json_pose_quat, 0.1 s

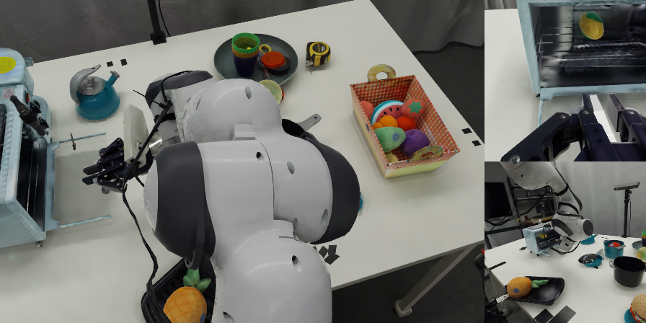R 631 167 121, 13 93 -34, 99 -13 0, 22. Camera 38 -3 926, 55 -16 -82, -28 -96 0
{"arm": {"position": [0.631, 0.167, 0.121], "rotation": [0.377, -0.616, -0.540, -0.432], "gripper": 0.022}}

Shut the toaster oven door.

{"arm": {"position": [0.613, 0.132, 0.110], "rotation": [0.371, -0.617, -0.561, -0.409], "gripper": 0.010}}
